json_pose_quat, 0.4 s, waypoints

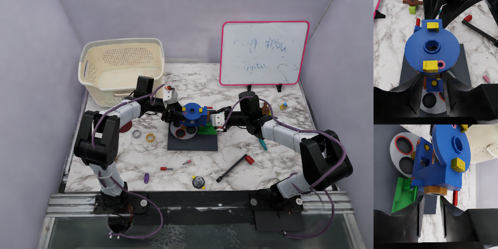R 325 -62 129, 27 86 -44, 75 9 65, 28. L 333 57 141, -4 -97 -25, -100 4 0, 34. Camera -168 55 940, 49 -1 -87, -1 -100 1
{"right": {"position": [0.325, -0.062, 0.129], "rotation": [0.119, -0.430, -0.730, -0.518], "gripper": 0.028}, "left": {"position": [0.333, 0.057, 0.141], "rotation": [0.443, 0.548, -0.570, 0.423], "gripper": 0.034}}

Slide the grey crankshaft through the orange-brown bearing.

{"right": {"position": [0.324, -0.057, 0.135], "rotation": [0.121, -0.412, -0.732, -0.530], "gripper": 0.029}, "left": {"position": [0.333, 0.050, 0.141], "rotation": [0.444, 0.548, -0.570, 0.422], "gripper": 0.000}}
